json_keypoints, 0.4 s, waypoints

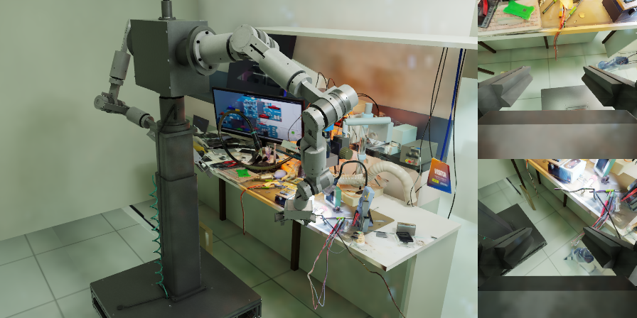R 293 -474 126, 43 55 -72, 79 -61 0, 74. L 290 143 129, 57 -5 -82, -9 -100 0, 74. Base. Camera -713 -1506 907, 55 76 -34, 81 -59 0
{"right": {"points": [241.8, -540.4, 212.1, 255.8, -445.2, 126.2, 330.3, -502.9, 126.2]}, "left": {"points": [221.3, 149.1, 227.8, 285.3, 96.2, 129.2, 294.1, 190.0, 129.6]}, "base": [0.0, 0.0, 0.000]}

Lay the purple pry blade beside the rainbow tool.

{"right": {"points": [241.6, -540.3, 212.1, 255.6, -445.2, 126.2, 330.1, -502.8, 126.1]}, "left": {"points": [221.4, 149.2, 227.9, 285.5, 96.1, 129.4, 294.3, 189.8, 129.6]}, "base": [19.2, 2.4, 0.000]}
